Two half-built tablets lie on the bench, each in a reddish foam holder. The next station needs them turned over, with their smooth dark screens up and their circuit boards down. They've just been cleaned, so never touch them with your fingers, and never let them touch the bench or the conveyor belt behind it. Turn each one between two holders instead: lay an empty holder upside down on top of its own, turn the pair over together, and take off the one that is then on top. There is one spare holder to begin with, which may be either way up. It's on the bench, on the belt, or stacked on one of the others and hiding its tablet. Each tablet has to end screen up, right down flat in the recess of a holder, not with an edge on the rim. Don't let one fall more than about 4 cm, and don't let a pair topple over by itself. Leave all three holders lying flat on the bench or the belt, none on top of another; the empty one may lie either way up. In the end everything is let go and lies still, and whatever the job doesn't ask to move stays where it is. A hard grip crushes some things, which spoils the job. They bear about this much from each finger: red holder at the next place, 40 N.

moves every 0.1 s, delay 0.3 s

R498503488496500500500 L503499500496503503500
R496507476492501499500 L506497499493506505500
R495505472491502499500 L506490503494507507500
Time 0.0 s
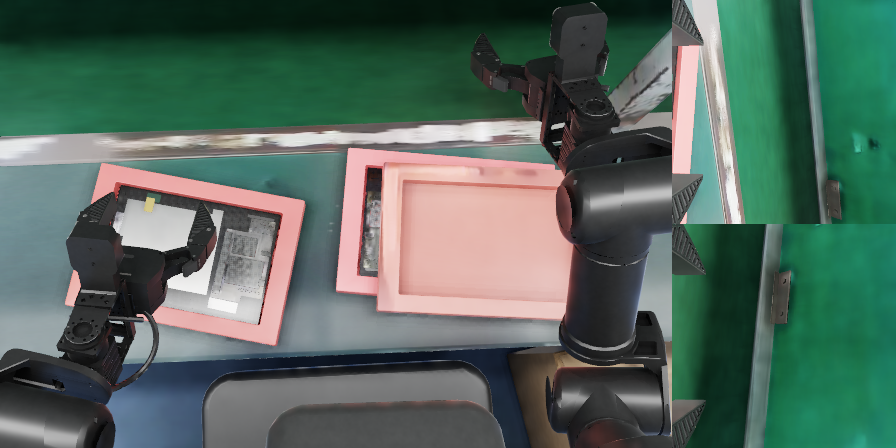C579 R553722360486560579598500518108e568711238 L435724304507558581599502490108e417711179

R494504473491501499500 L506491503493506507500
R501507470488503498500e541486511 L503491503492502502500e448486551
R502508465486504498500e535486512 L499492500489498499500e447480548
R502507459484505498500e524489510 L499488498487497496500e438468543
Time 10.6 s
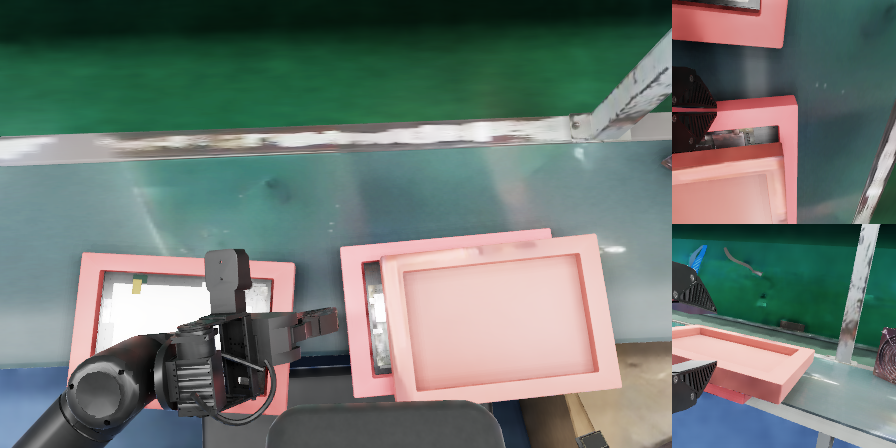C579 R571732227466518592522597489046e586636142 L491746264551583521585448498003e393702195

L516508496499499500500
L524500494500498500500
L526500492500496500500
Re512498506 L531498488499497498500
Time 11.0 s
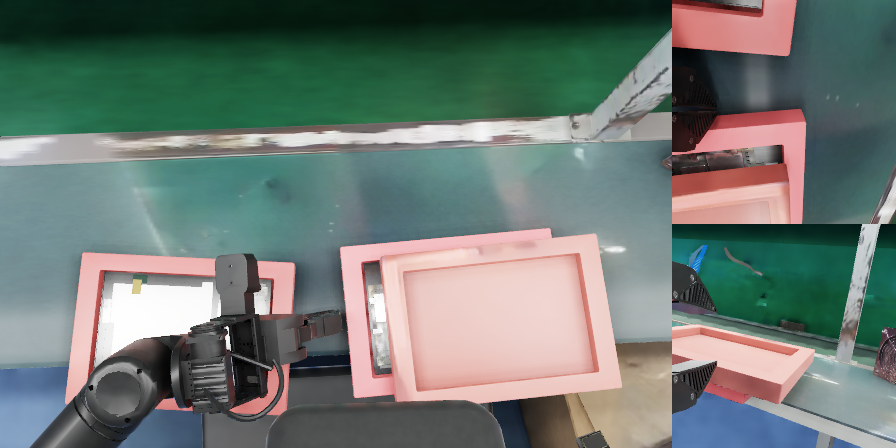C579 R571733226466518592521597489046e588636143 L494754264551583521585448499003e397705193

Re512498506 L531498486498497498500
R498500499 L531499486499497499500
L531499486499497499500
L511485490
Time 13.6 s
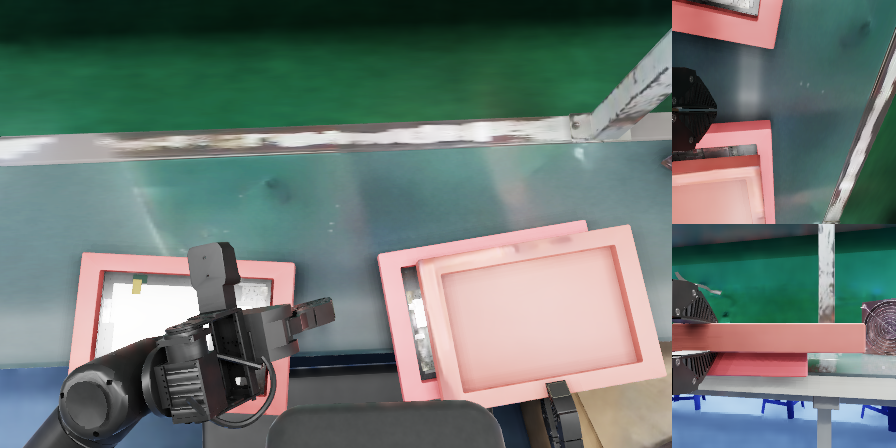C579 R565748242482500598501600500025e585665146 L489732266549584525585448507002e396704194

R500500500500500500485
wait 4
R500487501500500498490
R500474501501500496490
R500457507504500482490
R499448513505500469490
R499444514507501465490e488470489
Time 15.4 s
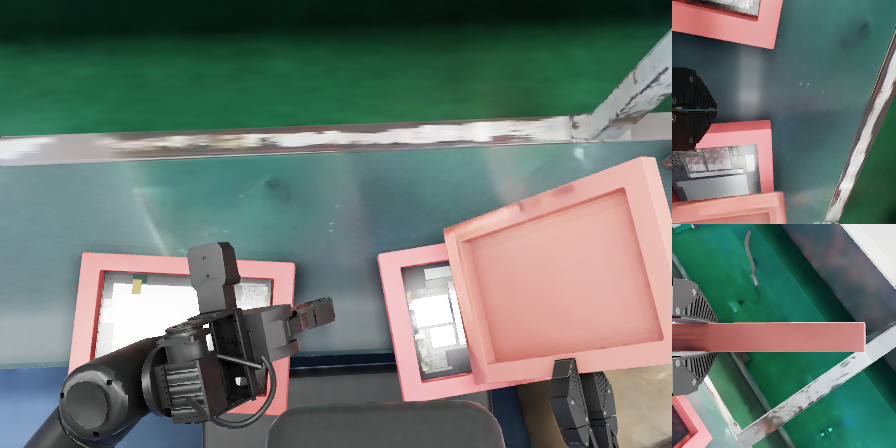C579 R561708251483501599588545515025e569646137 L489732266549584525585448507002e396704194

R504498500501502494490e510502502 Le500500499
Re519501504 Le500500499
R496495500503499484490
R496495500503499484490e493501499 Le500500499
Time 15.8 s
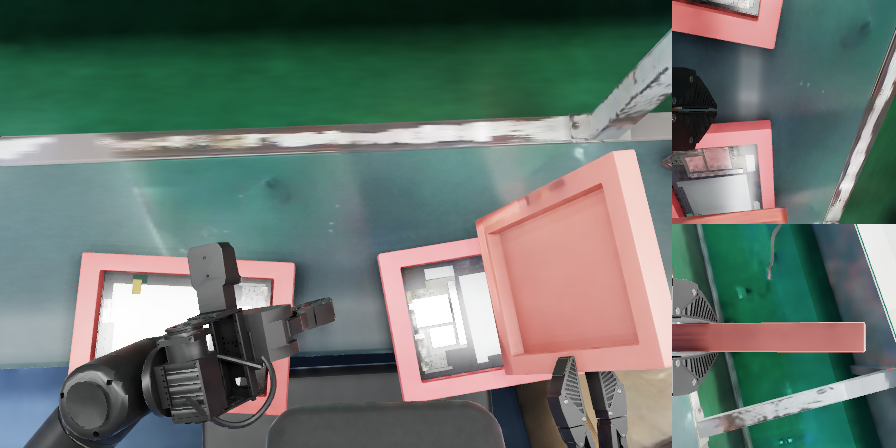C579 R561705251484501599595526516025e567647137 L489732266549584525585448507002e396704194

R505498501501502494490e507501501 Le500500499
Re517500503 Le500500499
R496500499503500484490
R496500498503500484490e491504499 Le500500499
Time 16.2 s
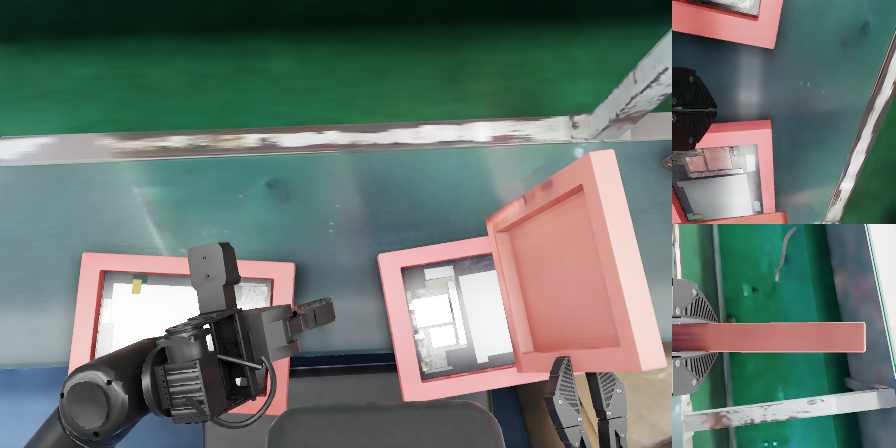C579 R560704251484501599598512516025e568647137 L489732266549584525585448507002e396704194

R505500500502502494490e508502502 Le500500499
Re518500503 Le500500499
Re515499503 Le499499499
R496500499503499484490
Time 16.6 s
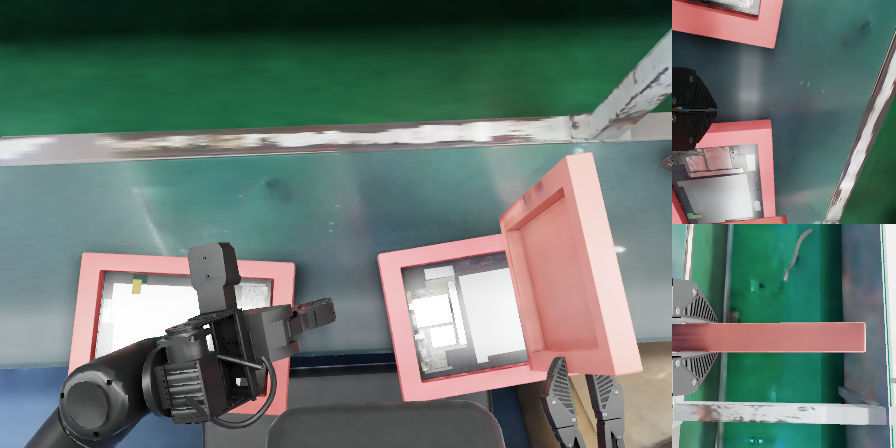C579 R559704251484501599599498516025e568648137 L489732266549584525585448507002e396705194

R496501499503499484490e490501498 Le499499499
R506500501501502494490e508499501 Le500500499
Re519497504 Le500500499
R497506498503500483490
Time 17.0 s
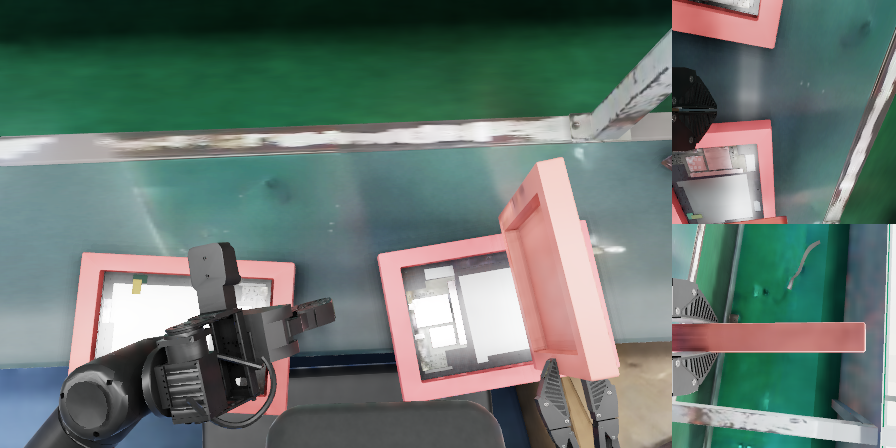C579 R557704250482500598598487518025e570649138 L489732266549584525585448507002e396705194

R497506498503500484490e492505499 Le499499499
R506502500502502494490e510500502 Le499499499
Re521497504 Le500500499
R497506498503500484490
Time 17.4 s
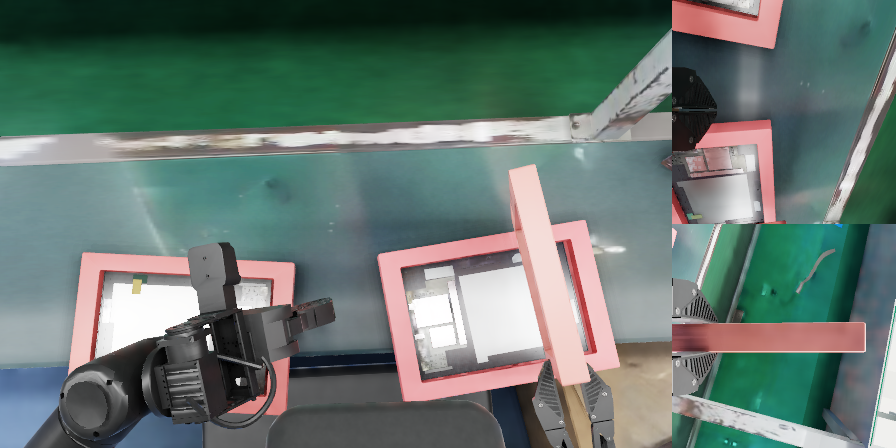C579 R557705250482501598595473517025e569649138 L489732266549584525585448507002e396705194

R497506498503500484490e493502499 Le500500499
R505502501501502494490e510498502 Le500500499
Re520495504 Le500500499
R497511497503500484490
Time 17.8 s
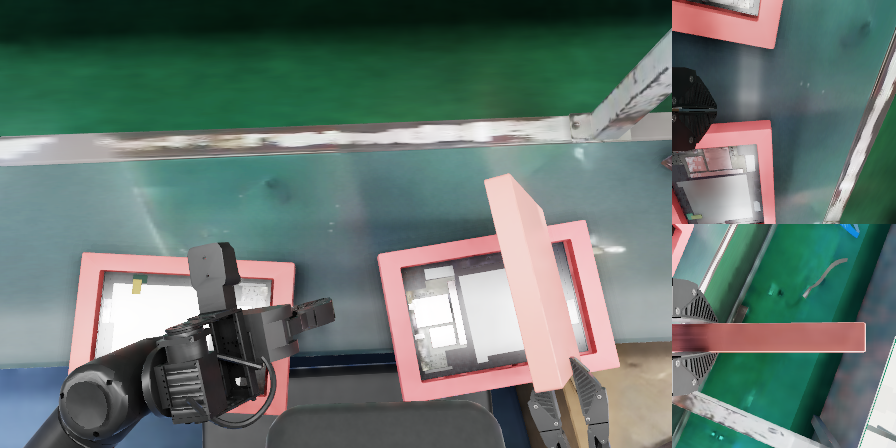C579 R557708249484501599589457515025e569650138 L489732266549584525585448507002e396705194

R497511497504500484490e496506500 Le499499499
R505504500502502494490e512500502 Le499499499
R498509497504499484490
R496510496503499484490e498503500 Le500500499
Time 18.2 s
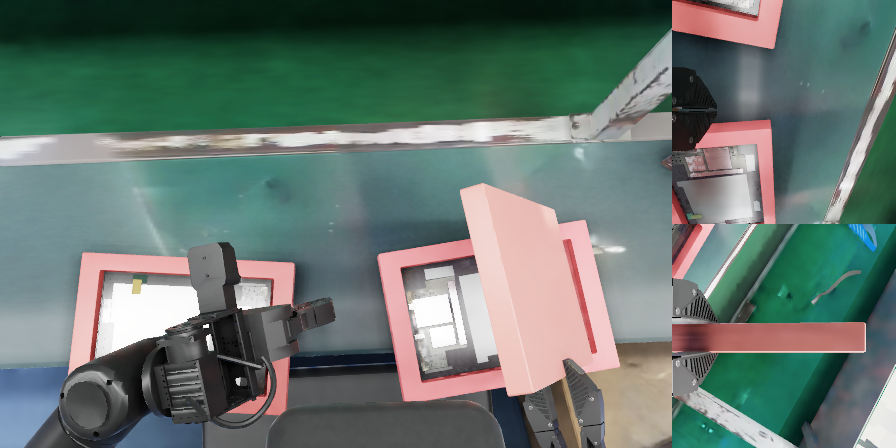C579 R556710249483501599583447515025e569651138 L489732266549584525585448507002e396705194

R504503501502502494490e511499502 Le500500499
R498514496504500484490
R497515495504499484490e501506501 Le499499499
R502522496505501479490e498510501
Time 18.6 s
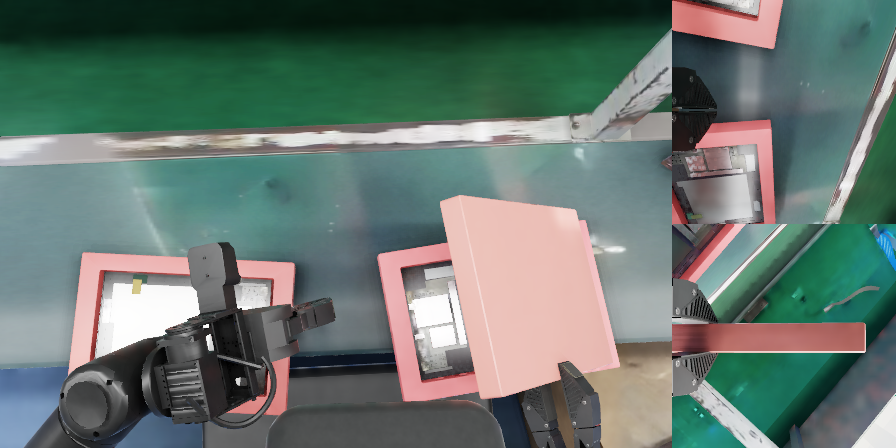C579 R556713248484501599573433512025e569652138 L489732266549584525585448507002e396705194

R497514496504499484490e505505502 Le500500499
R498524493505500479490
R498517494504499484490e503508502 Le500500499
R501526493505501479490e500514503
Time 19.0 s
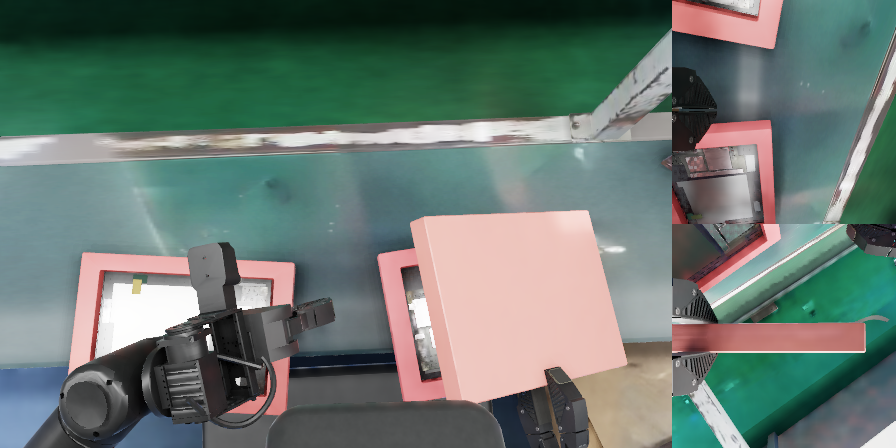C579 R555722246484502599551415510025e569655138 L489732266549584525585448507002e396705194

R498538488507499471490
R497548484507499469490
R499535492506500481490e503526509
R498522498503499492490e514519509
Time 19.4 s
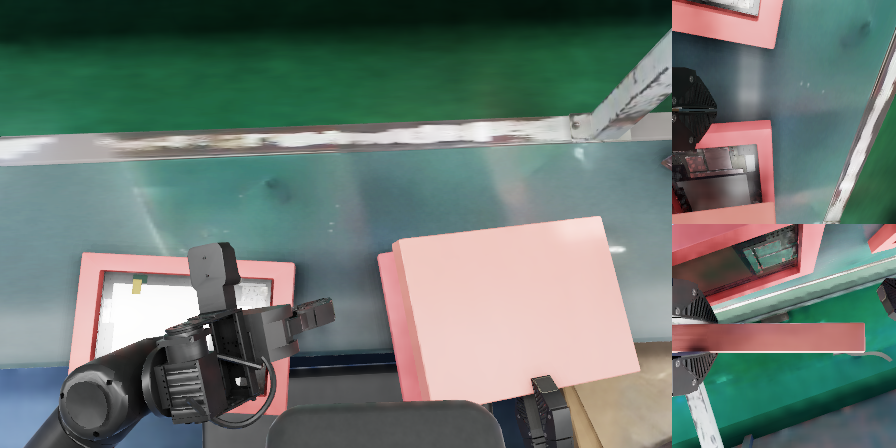C579 R555735242483502599518402505025e568660140 L489732266549584525585448507002e396705194

R497508500502498498490
R497500499
R498497500
R499497500
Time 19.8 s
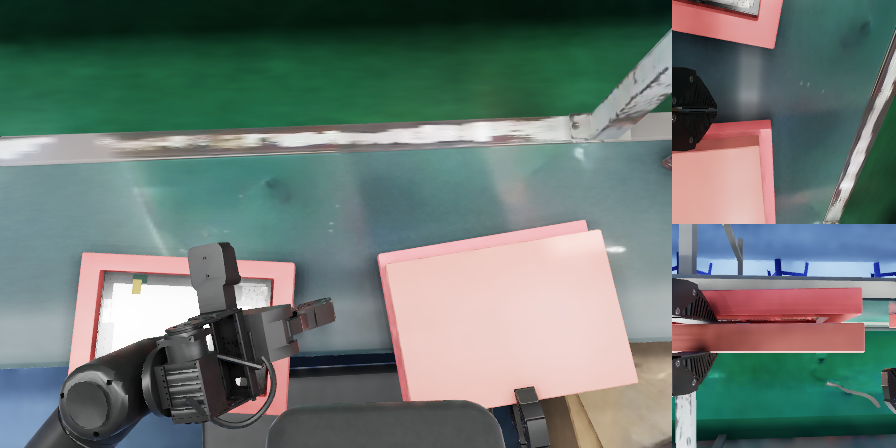C579 R555747240484502599499400502025e567668142 L489732266549584525585448507002e396705194

R499496499
R499496499
R499498499
hold
hold
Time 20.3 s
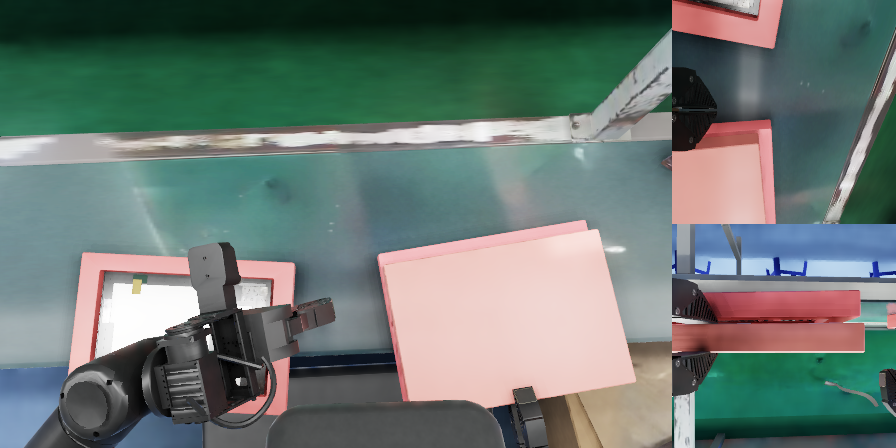C579 R554746240484501599500400501025e567669142 L489732266549584525585448507002e396705194

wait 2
R500503500
R501506500500501500490
R501506501
R500504501e520503506
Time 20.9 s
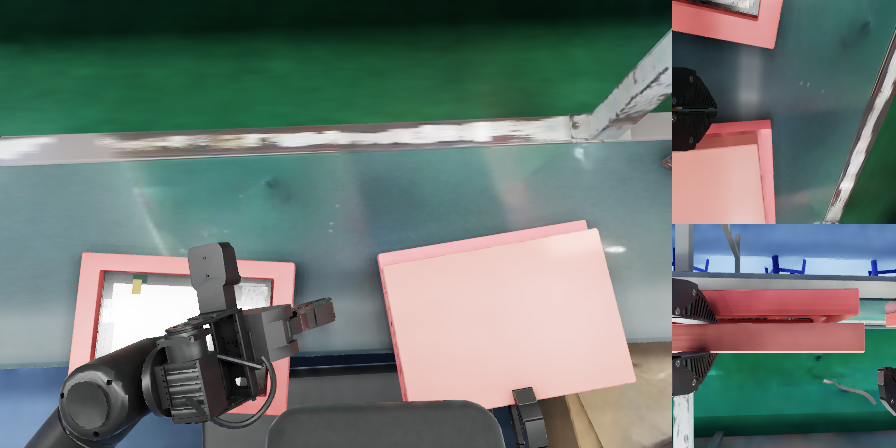C579 R554746240483500599500400500025e568669142 L489732266549584525585448507002e396705194

Re521501505
R497501499
R498501500500500500514
R500500500500500500514
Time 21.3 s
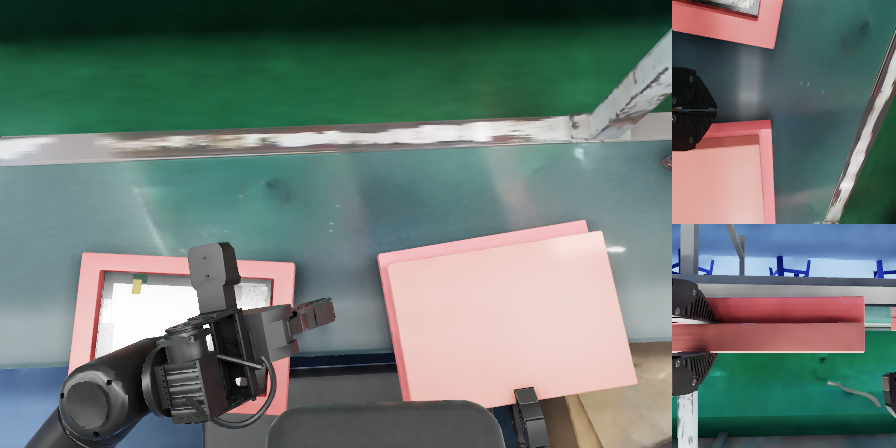C579 R555748240485500599499400500025e570670143 L489732266549584525585448507002e396705194

R501501500500500500510
hold
hold
hold
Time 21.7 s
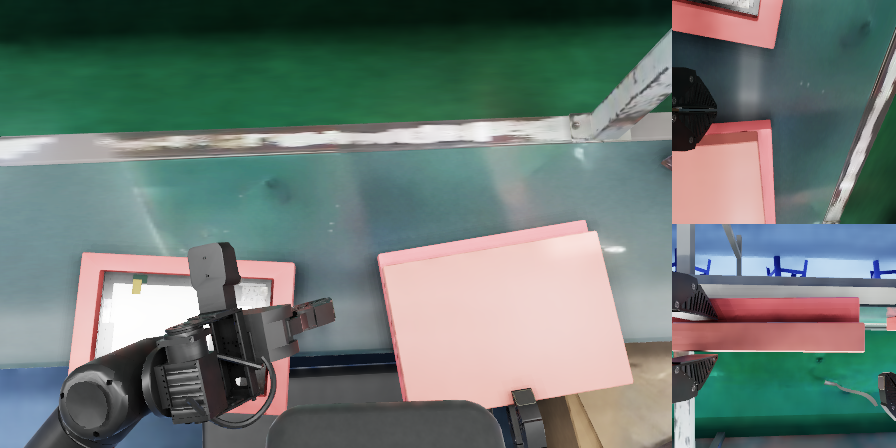C579 R554748240484500599499400500035e572670144 L489732266549584525585448507002e396705194

hold
R502500487
R504500474
R505509482e518499505
R504516497e523510511
R498510511
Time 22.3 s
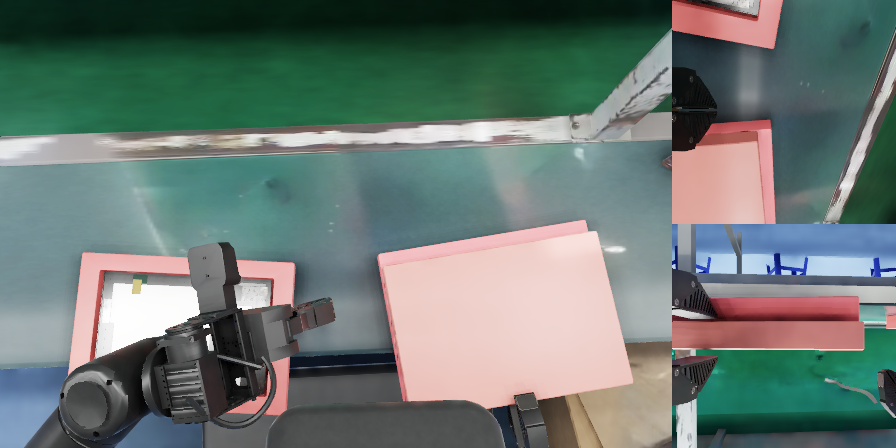C579 R555747235484499599500400499037e574671144 L489732266549584525585448507002e396705194

R495503517
R496500520
R496499520e516507509
R498499512e515504508
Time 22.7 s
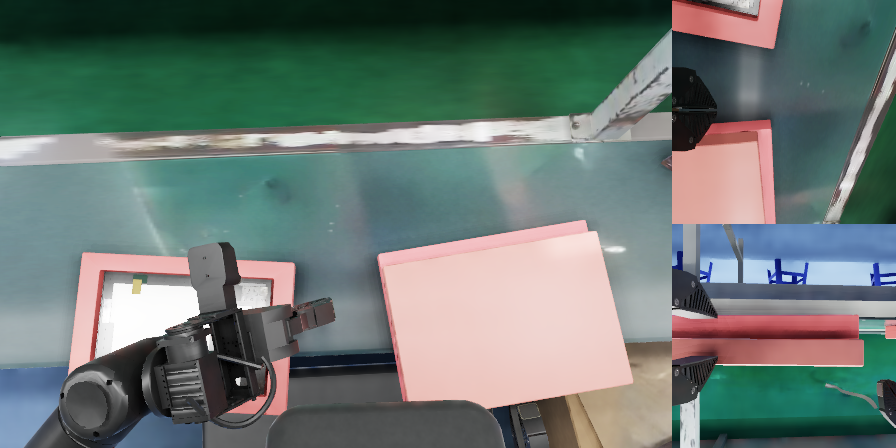C579 R556752237484500599499400500037e579672147 L489732266549584525585448507002e396705194

R495499504
R497500501
R498500501
hold
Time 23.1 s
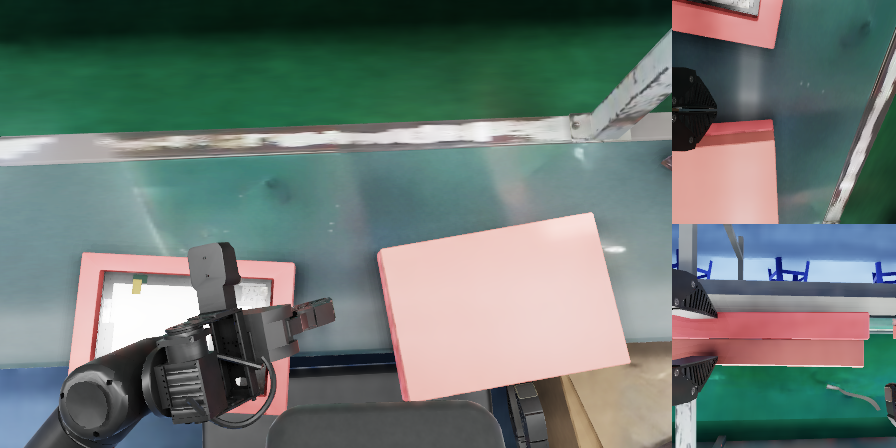C579 R556751242484500599499400500037e582674149 L489732266549584525585448507002e396705194

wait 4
R500500498500499500516
R500500495500499500516
R501500499500500500531
R501501503499500500524e510501505
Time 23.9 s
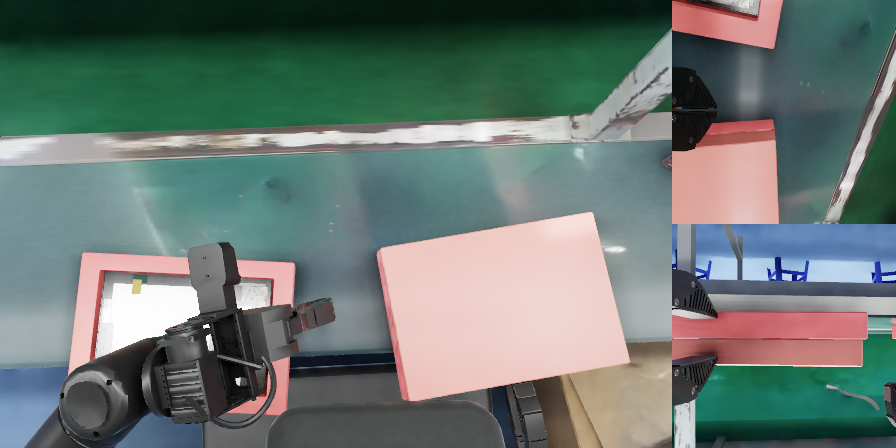C579 R555751242484500599499400500039e582674149 L489732266549584525585448507002e396705194

R498501514500500500516e511505508
R494500523500499500506
R493499527
R494498527
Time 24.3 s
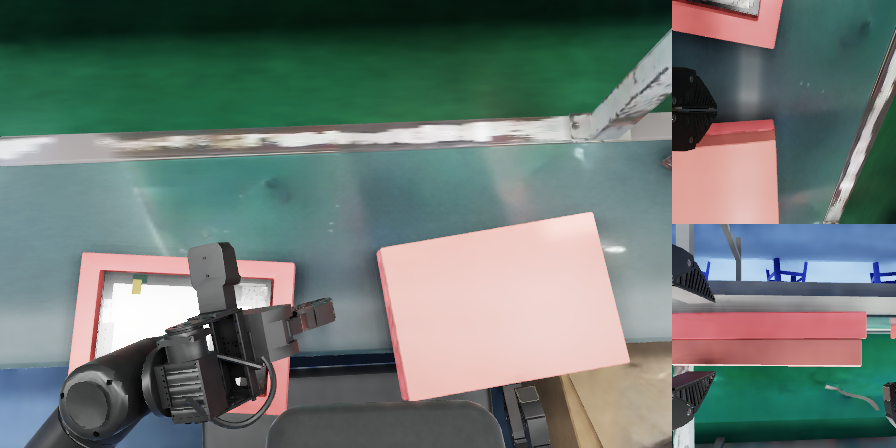C579 R554752244483500599499400500070e584675150 L489732266549584525585448507002e396705194

R497498516501501500465
R500498505501501500465
R501501499500500499472e504500503
R502500499500500499488e505500503
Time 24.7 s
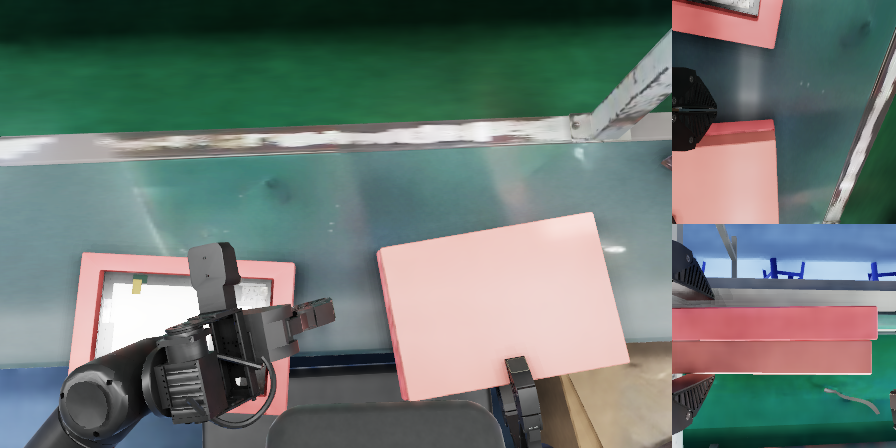C579 R552751254483500599500400500065e585678152 L489732266549584525585448507002e396705194

R502500499500500500486
R501501499500500500486
R501500499500500500487
hold
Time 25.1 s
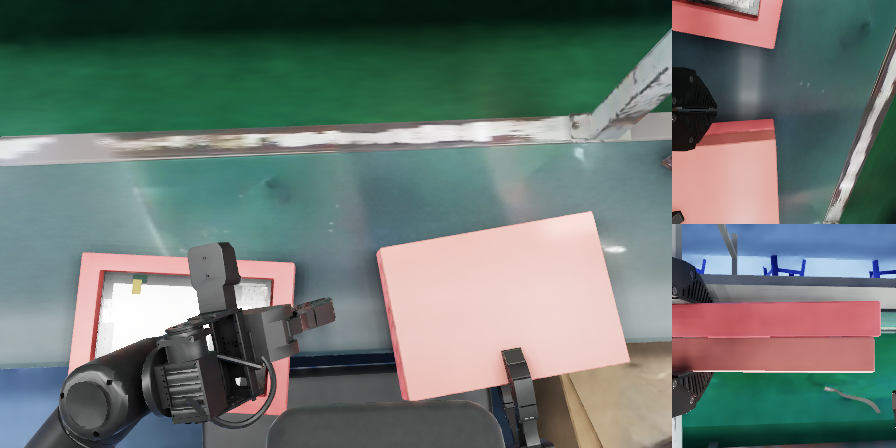C579 R552751254483500599500400500051e586679153 L489732266549584525585448507002e396705194

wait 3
R500487502500500502490
R500475503499500504490
R499460520498500515490
R497452536497500524490
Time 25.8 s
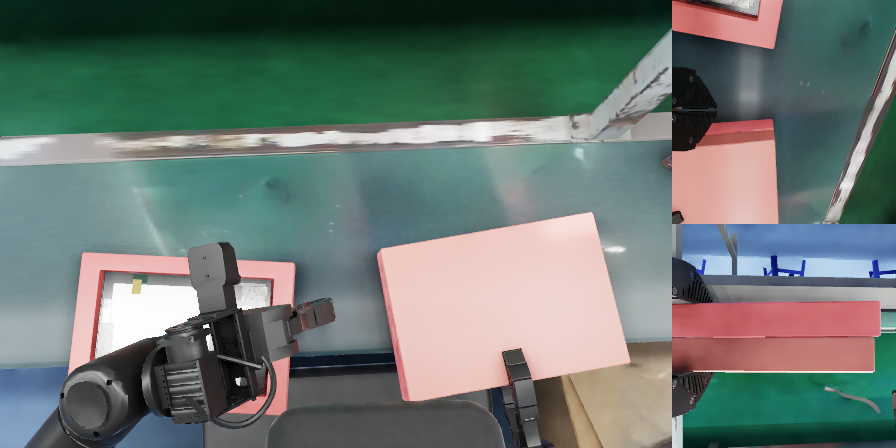C579 R552751253483500599500400501051e587678153 L489732266549584525585448507002e396705194

R496448542498499529490
R496450538497499531490
R496454532497499531490
R496455528497499531490e522494515
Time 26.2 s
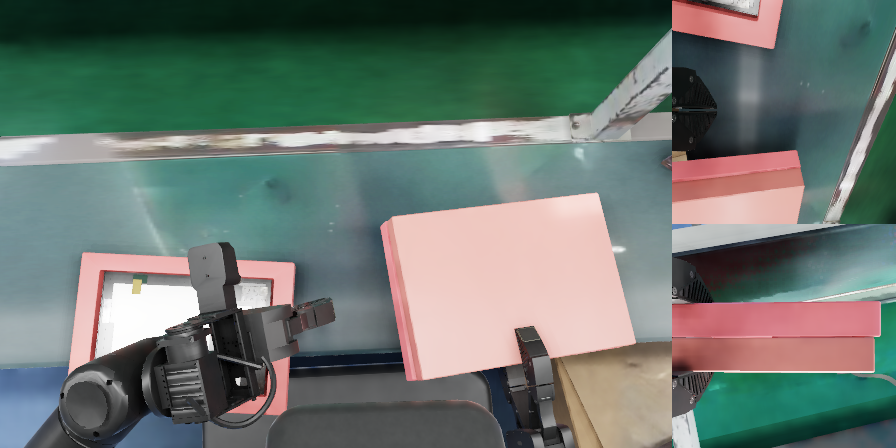C579 R552735264484502599530405507051e595671154 L489732266549584525585448507002e396705194

R496460524497498531490e521496515
R495462521498498531490
R496467517498499531490
R496469515498499531490
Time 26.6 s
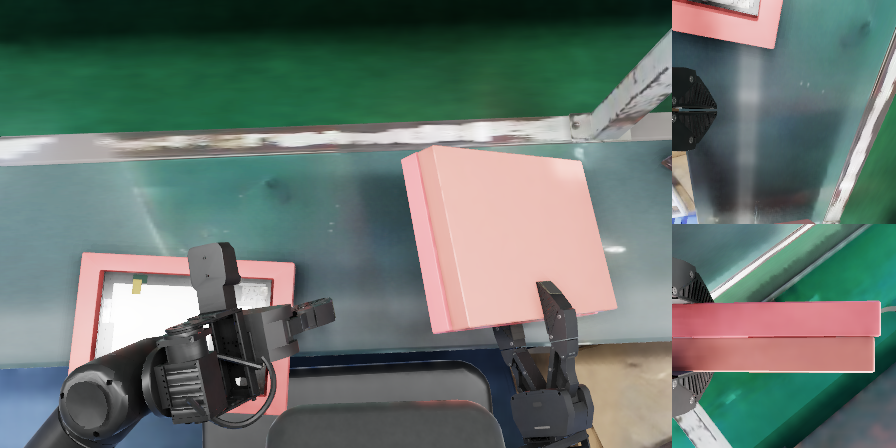C579 R552722274484502599565425512051e602669158 L489732266549584525585448507002e396705194

R497475512498499531490
R496479509498499532490
R496486506497499532490
R497489503497499532490
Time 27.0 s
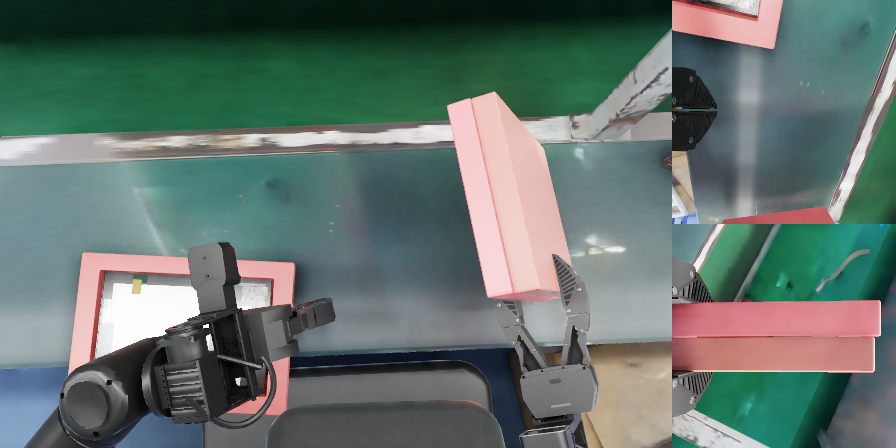C579 R551711281483500599593466516051e607669163 L489732266549584525585448507002e396705194

R497495500498500532490
R497499498498500531490
R498505495497500531490
R498507493497500532490
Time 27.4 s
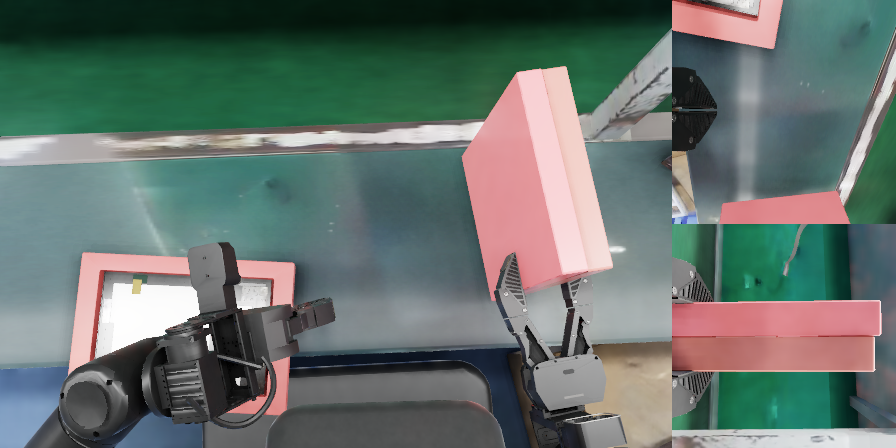C579 R551709282484499599598507516051e608672166 L489732266549584525585448507002e396705194

R498514489497500532490
R498517487498500532490
R498520483497501531490
R497519481497501531490e497511508
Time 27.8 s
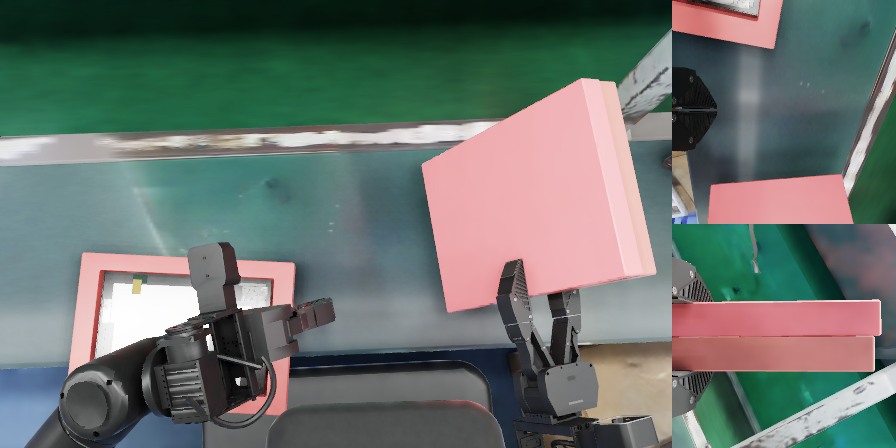C579 R551715279486498599582556512051e606679169 L489732266549584525585448507002e396705194

R498517476497500531490
R499515473497500531490
R499512467496500531490e508487497
R499510461496500532490e508476486
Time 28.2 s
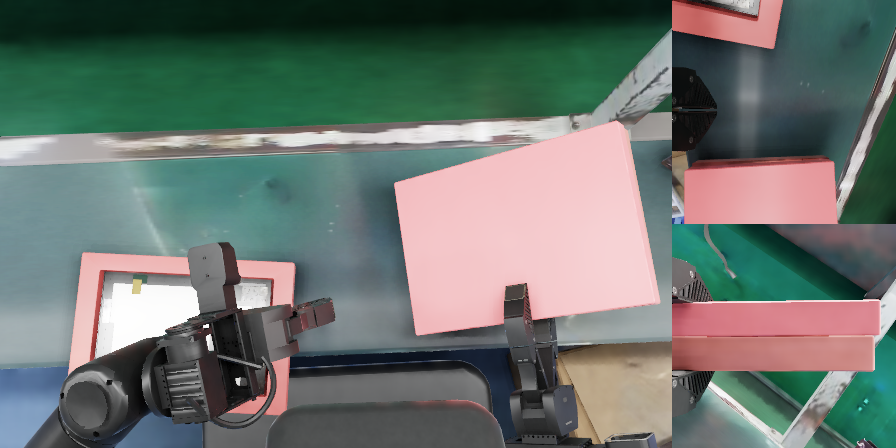C579 R551724272488499599554584507051e605683171 L489732266549584525585448507002e396705194

R502506465497501527490
R505504476498502520490
R503498490500501509490
R502495499
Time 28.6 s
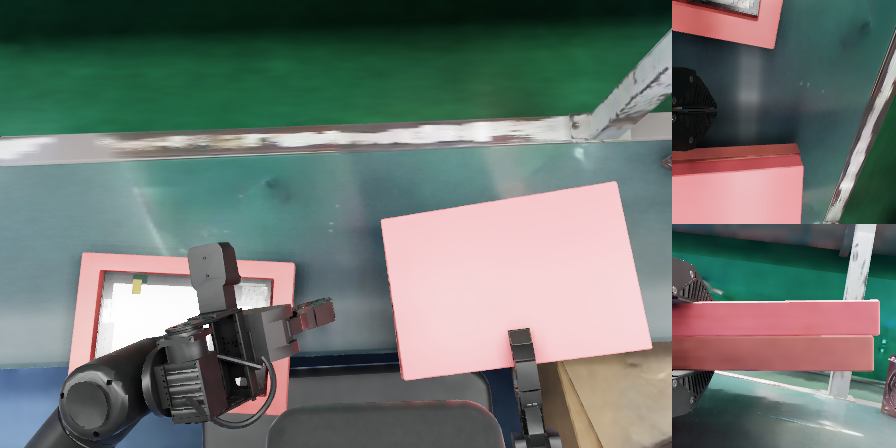C579 R550732258488501599513599500051e608679171 L489732266549584525585448507002e396705194

R501494503
R501495503
R501495503
R501495503
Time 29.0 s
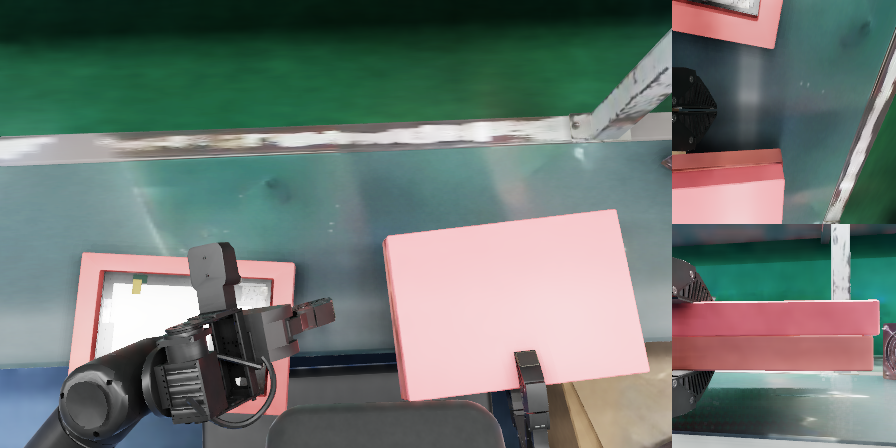C579 R551733253489503599500600497051e609675169 L489732266549584525585448507002e396705194

R501497502
R500498501
hold
hold
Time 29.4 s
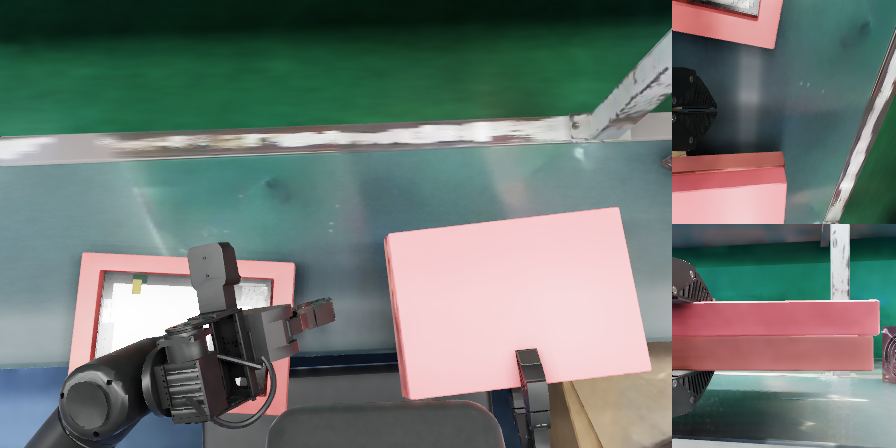C579 R551732253489501599501600499051e609675169 L489732266549584525585448507002e396705194

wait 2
R500518500
R500536500
R501545501
R501543502
R501528502
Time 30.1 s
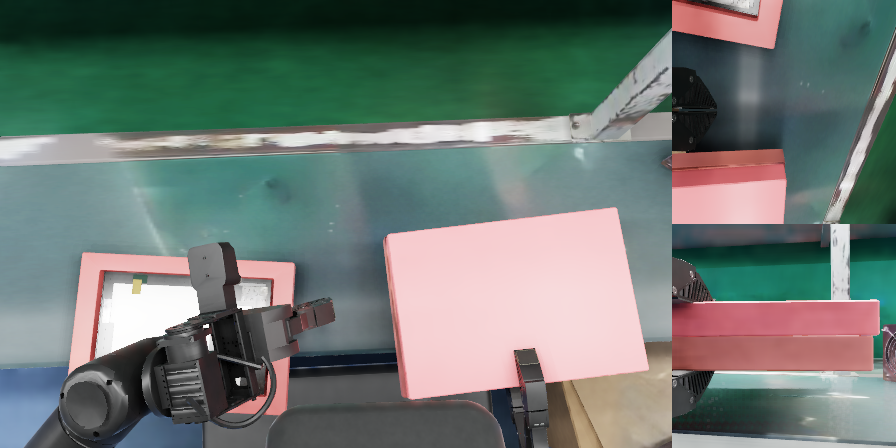C579 R551737253489501599501600499051e608677169 L489732266549584525585448507002e396705194

R501514502e491507496
R500505501501500501520e494502496
R501503499500500500520
R501502499499501500514
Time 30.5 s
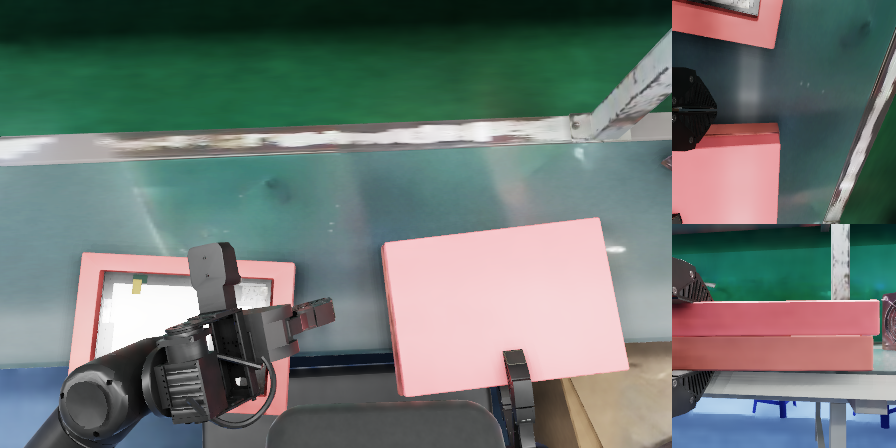C579 R551750254489500599501600500051e602684169 L489732266549584525585448507002e396705194

R501504498498501500505
R501505498
R501505498
R501504498
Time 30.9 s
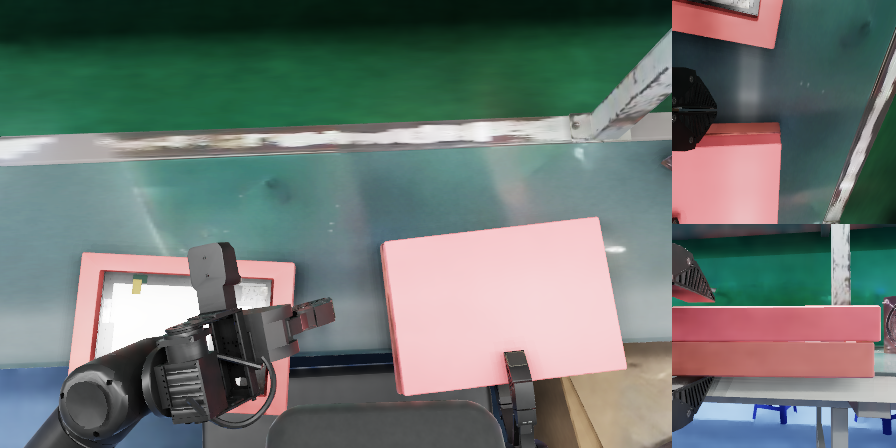C579 R551750254489499599500600501068e601684168 L489732266549584525585448507002e396705194

R503502481
R504501465
R503503466
R502503475
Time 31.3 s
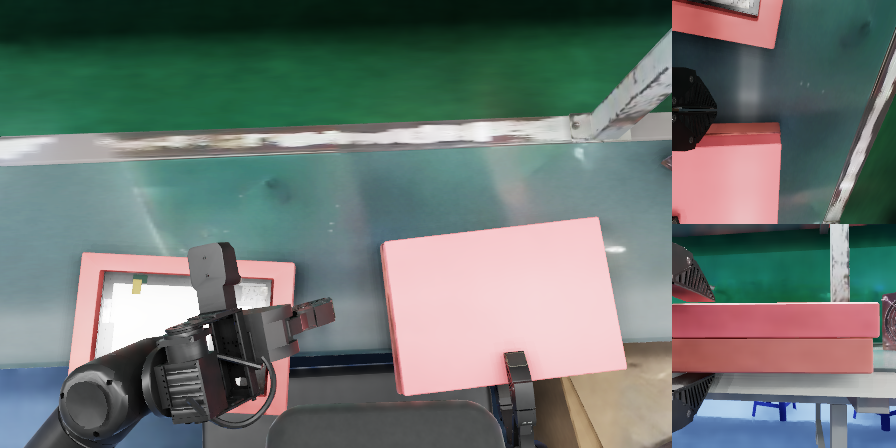C579 R551750252490499599501600501068e601683167 L489732266549584525585448507002e396705194

R500490490500499500500
R498479500
R497484509
R497495512
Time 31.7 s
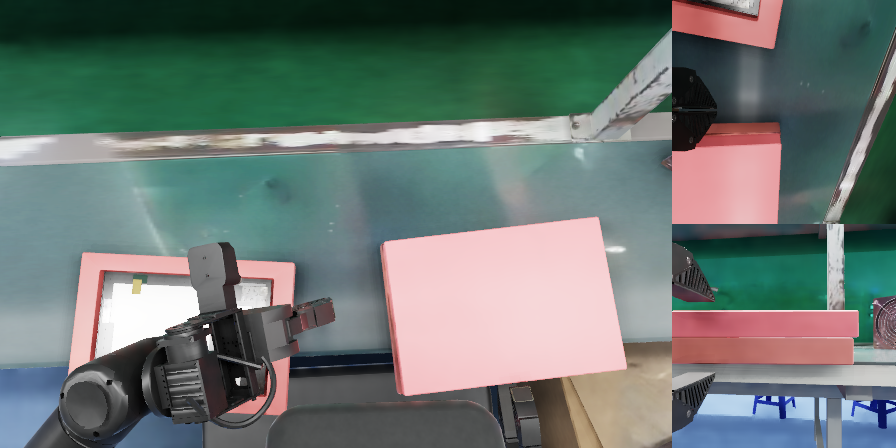C579 R552750242489500599501600500068e601680165 L489732266549584525585448507002e396705194

R497498520e500502502
R496497527e500504503
R497496530
R497495530
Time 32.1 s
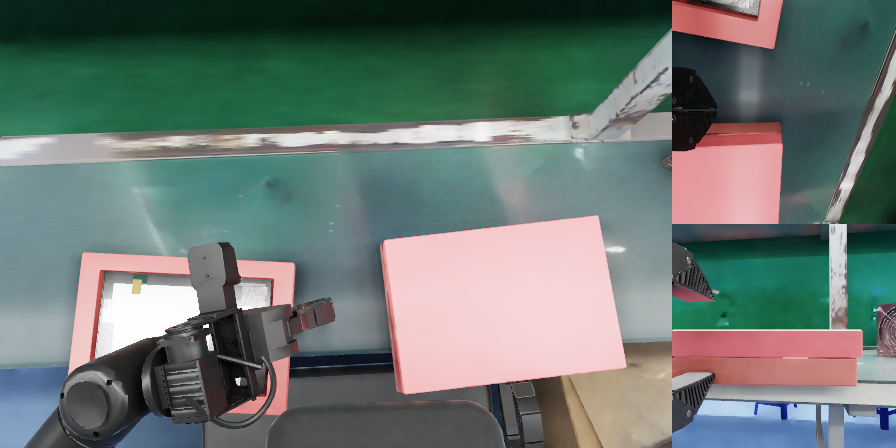C579 R551746246488501599501600499068e603679165 L489732266549584525585448507002e396705194

R499496520
R500497509
R500499503
R500499502
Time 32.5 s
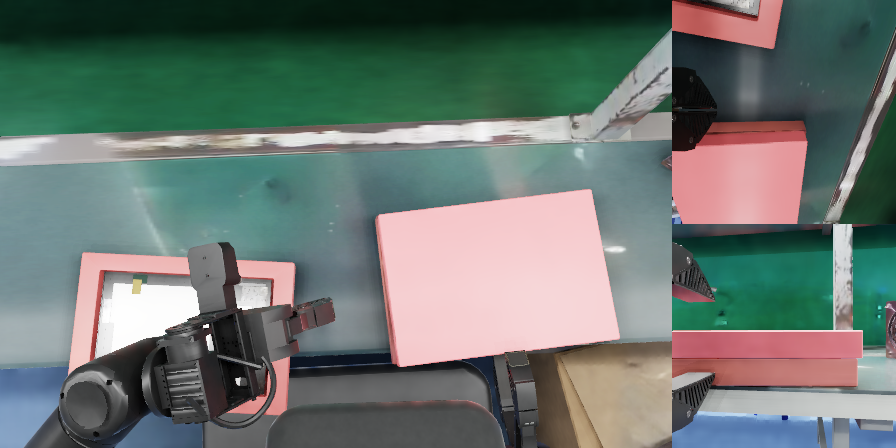C579 R550745255489501599501600499068e603681167 L489732266549584525585448507002e396705194

R501499502
R501499502
R500499502
R500499502
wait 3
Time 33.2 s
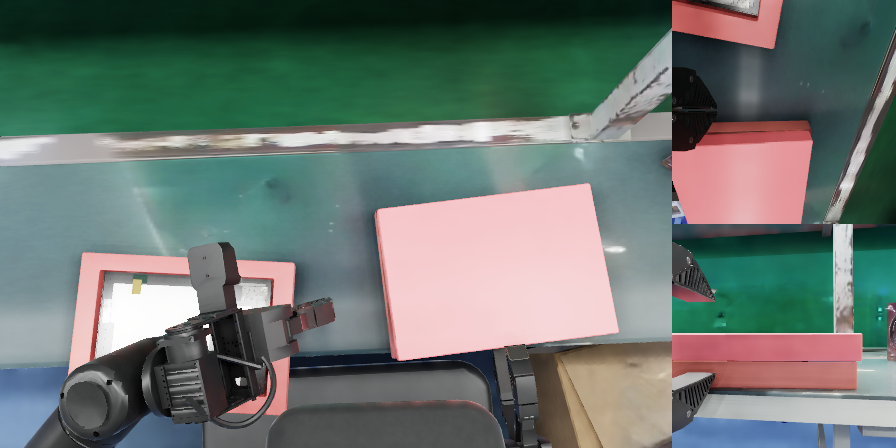C579 R550745256489500599501600500068e603681167 L489732266549584525585448507002e396705194

R502482489500499500500
R503464477
R491467493492493489490
R480481512486488481490 Le492495504
R485484515491491486492 Le490494505
R487492512493493489492e510495510
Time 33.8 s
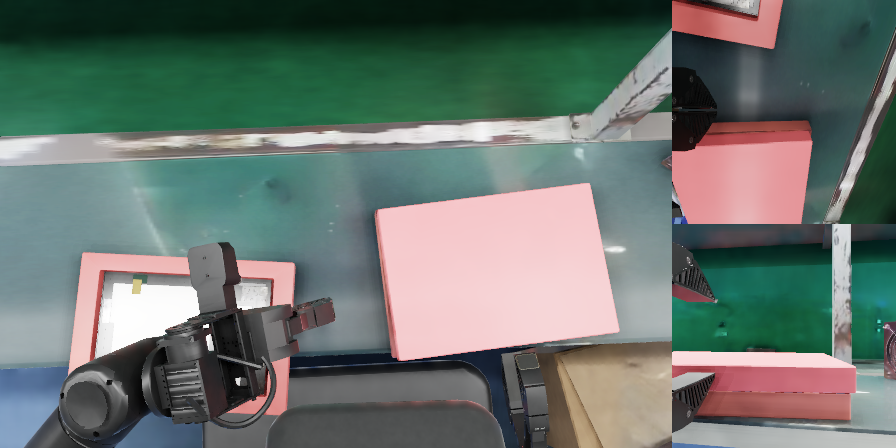C579 R549736253485505599508600496067e608675168 L489732266549584525585448507002e395704194

R486499513491492487494e508496508
R487499516491492486490
R487499516492492487492
R482498523490489483484 Le490493505
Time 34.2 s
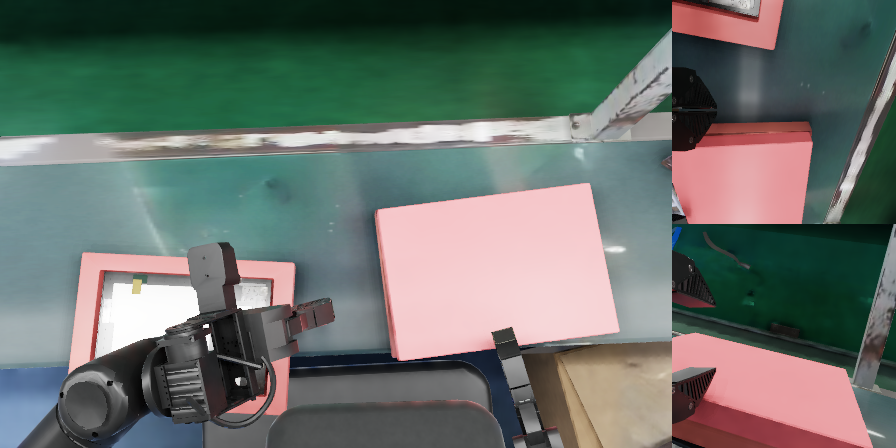C579 R544732261476523594530594485056e614672174 L489732266549584525585448507002e394703196

R486498518492491486487 Le490493506
R484493526492489483491
R480500529485484476486
R480488542487481474488
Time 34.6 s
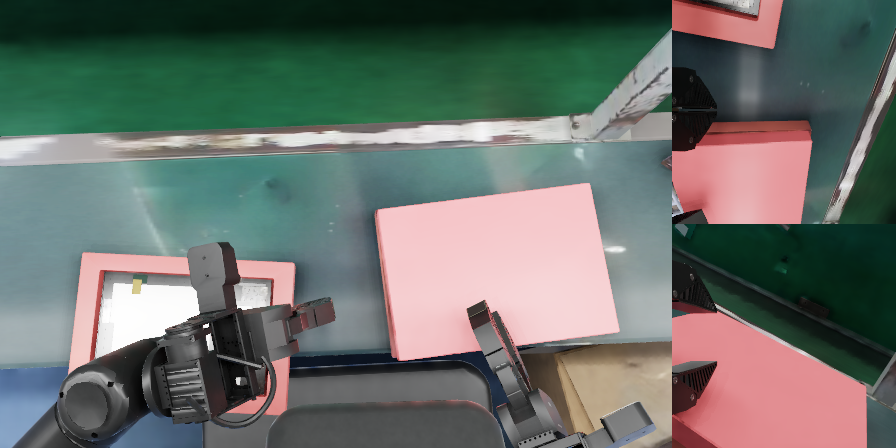C579 R538731269471540587551583479041e619672183 L489732266549584525585448507002e392702196

R485488542487479475480
R490486544488478477485 Le492494504
R510487544489475481482 Le492494505
R527489544489473486488
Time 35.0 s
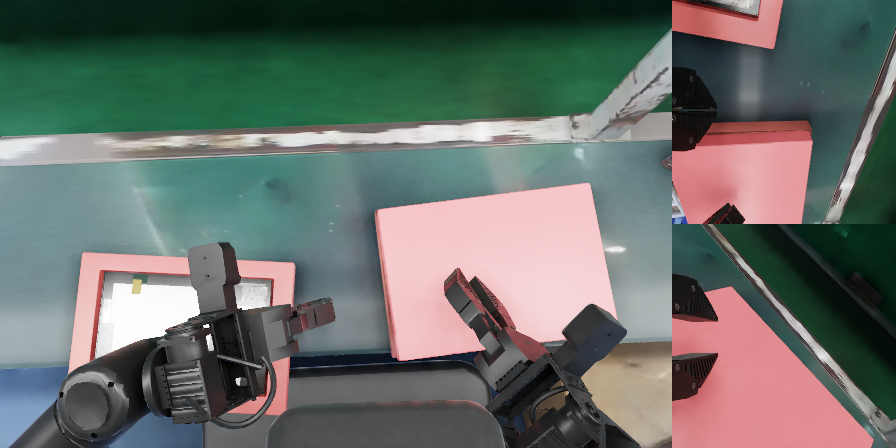C579 R532735278472573563582552476026e624671202 L489732266549584525585448507002e391702197

R541495530491479491492e520407541
R542494521496488499500
R544503507496491500500
R542510498493491500500e486416514
